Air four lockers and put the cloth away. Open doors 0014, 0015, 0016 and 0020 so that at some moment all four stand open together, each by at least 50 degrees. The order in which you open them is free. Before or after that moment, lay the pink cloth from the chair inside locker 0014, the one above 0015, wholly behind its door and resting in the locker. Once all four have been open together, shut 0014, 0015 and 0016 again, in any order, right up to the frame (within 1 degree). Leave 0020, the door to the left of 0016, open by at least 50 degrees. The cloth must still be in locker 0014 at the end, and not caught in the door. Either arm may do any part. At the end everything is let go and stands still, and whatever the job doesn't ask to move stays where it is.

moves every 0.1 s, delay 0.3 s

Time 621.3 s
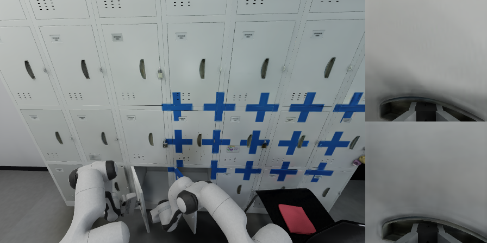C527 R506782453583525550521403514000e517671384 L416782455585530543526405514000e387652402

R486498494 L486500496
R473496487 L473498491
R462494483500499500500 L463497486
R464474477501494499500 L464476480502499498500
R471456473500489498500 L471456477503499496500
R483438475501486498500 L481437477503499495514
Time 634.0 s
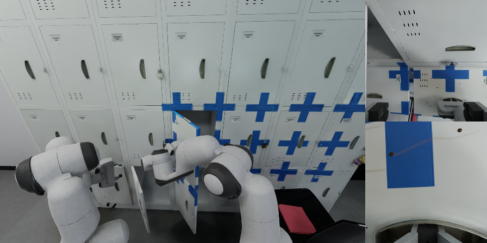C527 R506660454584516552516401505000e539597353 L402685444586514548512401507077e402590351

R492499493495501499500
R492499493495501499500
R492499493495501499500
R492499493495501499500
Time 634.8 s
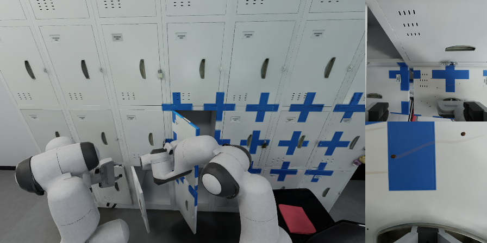C527 R505660454585517550516402507000e538598354 L402685444586514548512401507077e402590351

R504499499
R504499499
R503499499
R502499498
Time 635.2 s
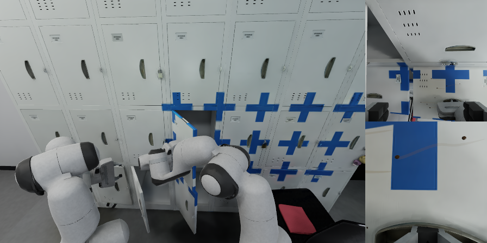C527 R503660453585518550515402509000e537598353 L402685444586514548512401507077e402590351

R501500498
R501500498
R501499498
R501499498
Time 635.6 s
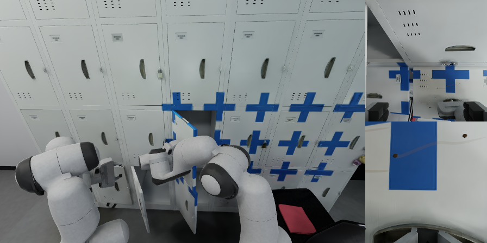C527 R504660453585518550515402509000e537598353 L402685444586514548512401507077e402590351

R501499498
R487497492
R474496486
R462494482500499500500
R463475478500494500500
R469458478500489500500
R481442481502487498500
R491427484504486497500
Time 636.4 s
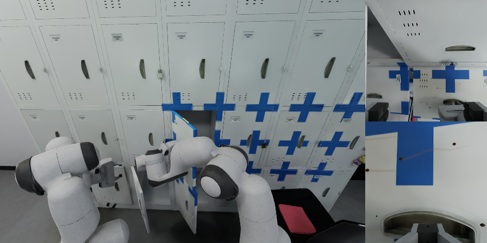C527 R498658448584517551515402509000e536598352 L402685444586514548512401507077e402590351

R499420489507486494500
R504420493509486492500
R504423496510486491500
R503427498510486490500
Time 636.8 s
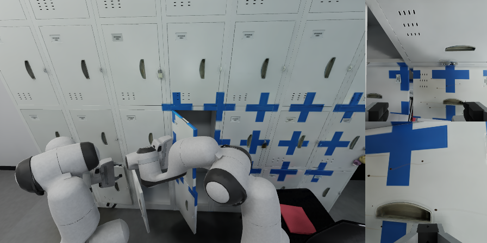C527 R490642442579517559513401510000e539594345 L402685444586514548512401507077e402590351

R502428499510486490500
R501428499511486490500
R501427499511487490500
R502426499511487490500
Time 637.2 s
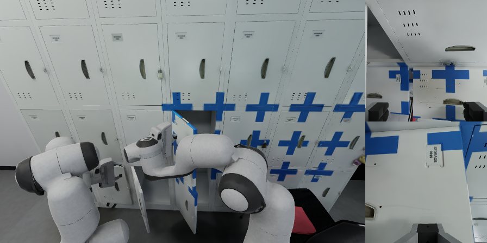C527 R491618441573507568506400503000e546589336 L402685444586514548512401507077e402590351

R503425500510487489500
R504425501510487489500
R509425506510486490500
R513426511510486491500
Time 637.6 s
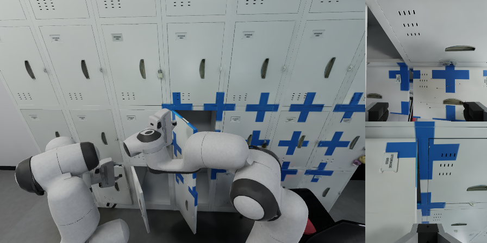C527 R491596440566494575498400494000e552587330 L402685444586514548512401507077e402590351

R523432521509484492500
R531438529509483493500
R539447536508482494500
R543454539507482495500
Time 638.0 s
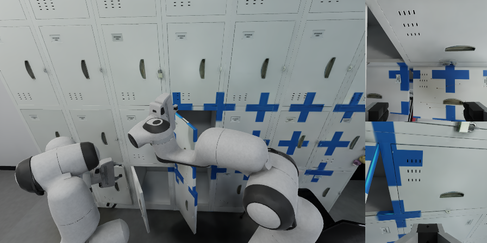C527 R493574441555483582492401485000e559585324 L402685444586514548512401507077e402590351

R544458540506482495500
R543460540506481496500
R541461540506481497500
R541462541506481498500
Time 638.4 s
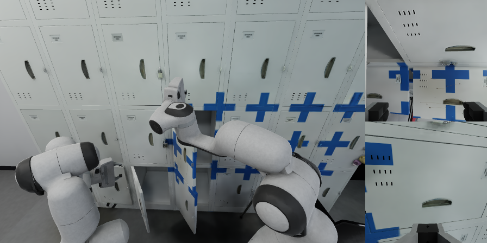C527 R506557452539476589492403478000e566585320 L402685444586514548512401507077e402590351

R534467540506484498500
R526473541505486498500
R516479542505489498500
R504488536504492498500
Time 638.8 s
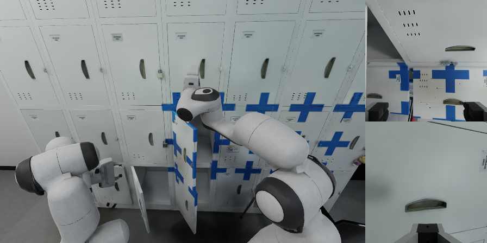C527 R521545463522472594494404473000e570585321 L402685444586514548512401507077e402590351

R497494536503494499500
R493498534502496499500
R493499532502496499500
R495499530502497499500
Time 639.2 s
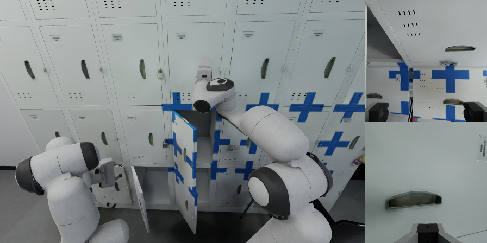C527 R530538471513469594497405470000e570585327 L402685444586514548512401507077e402590351

R497500526501497499500
R498500523501497499500
R498500520501497499500
R499501519
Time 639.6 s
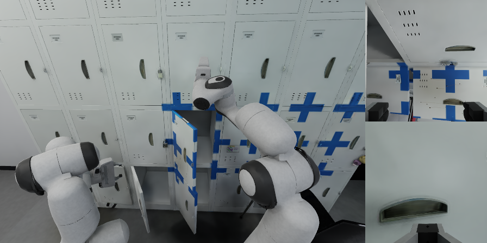C527 R529538478512469594497405469000e566586333 L402685444586514548512401507077e402590351

R499501518
R499502518
R498502516
R498503513
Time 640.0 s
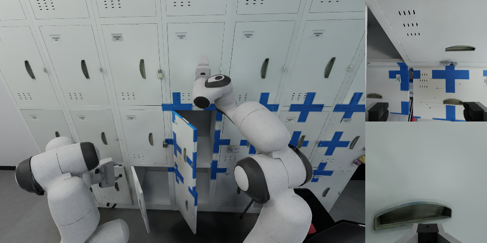C527 R529537482511468594496405468000e565587337 L402685444586514548512401507077e402590351

R498503511
R498503509
R499503508
R499503508
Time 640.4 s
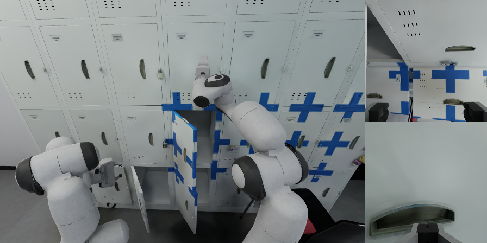C527 R529537484511467594495406468000e564587340 L402685444586514548512401507077e402590351

R500503507
R499502506
R499501503
hold
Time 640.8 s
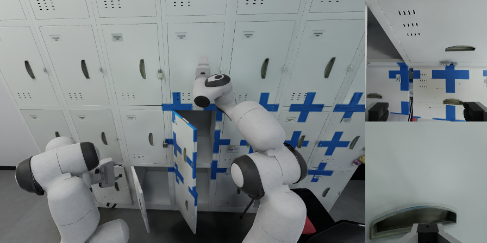C527 R529537485510468594496405468000e563587341 L402685444586514548512401507077e402590351

hold
R500499498
R500500498
hold
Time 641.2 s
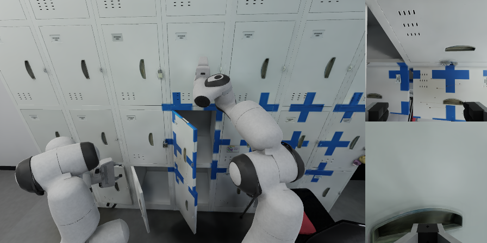C527 R528538486509468594497405468000e563588342 L402685444586514548512401507077e402590351

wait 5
R497500504
R495499509
R495499513
R495499517
R497499518
R499498517
R500498515
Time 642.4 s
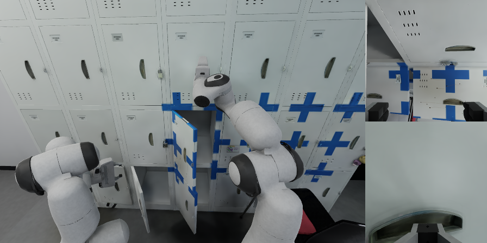C527 R528538487509467594496405468000e562588343 L402685444586514548512401507077e402590351

R501497511
R502497508
R504497506
R507497504
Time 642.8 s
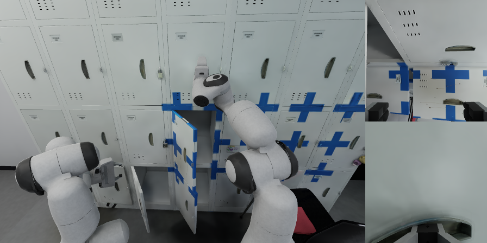C527 R527538490509467594495406467000e561589347 L402685444586514548512401507077e402590351

R507498504
R505498504
R503498504
R502498504
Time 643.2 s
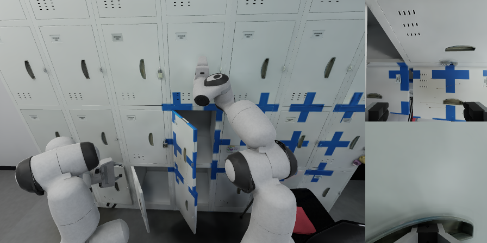C527 R528538491509467594495406467000e561590347 L402685444586514548512401507077e402590351

R502498504
R502498504
R502498504
R502499503
